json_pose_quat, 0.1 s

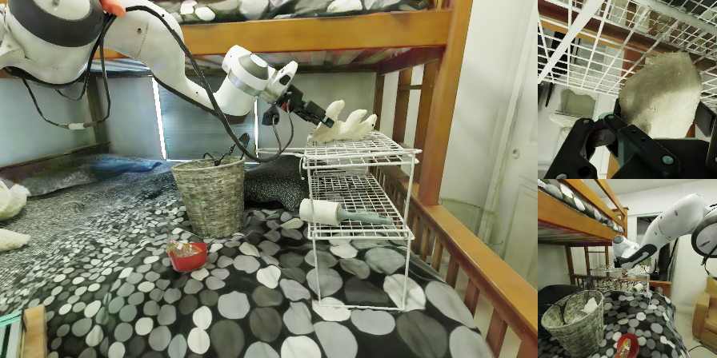R 873 99 412, 70 -44 -56, 45 88 -13, 77. Camera 219 -481 510, 57 77 -30, 80 -60 -1
{"arm": {"position": [0.873, 0.099, 0.412], "rotation": [0.438, 0.177, 0.866, -0.163], "gripper": 0.077}}

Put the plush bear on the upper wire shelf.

{"arm": {"position": [0.883, 0.102, 0.412], "rotation": [0.445, 0.170, 0.864, -0.162], "gripper": 0.038}}
